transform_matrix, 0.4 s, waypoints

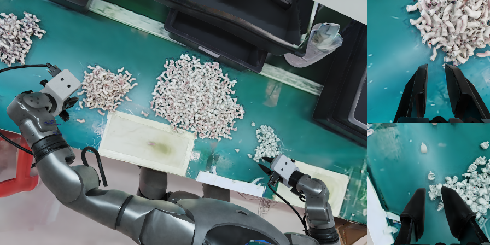R 153 -177 46, 18 51 -84, 93 -35 -1, 19. L 186 417 47, 36 -22 -91, -50 -86 1, 20. Camera 162 241 735, 6 -20 -98, 27 -94 20
right matrix: 0.303 0.935 0.185 0.153 0.783 -0.355 0.511 -0.177 0.543 -0.010 -0.840 0.046; gripper: 0.019
left matrix: 0.787 -0.502 0.360 0.186 -0.451 -0.865 -0.220 0.417 0.421 0.010 -0.907 0.047; gripper: 0.020

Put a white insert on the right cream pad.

right matrix: 0.297 0.937 0.183 0.159 0.796 -0.349 0.495 -0.157 0.528 -0.001 -0.849 0.017
left matrix: 0.823 -0.430 0.371 0.195 -0.391 -0.903 -0.177 0.415 0.411 0.001 -0.911 0.018
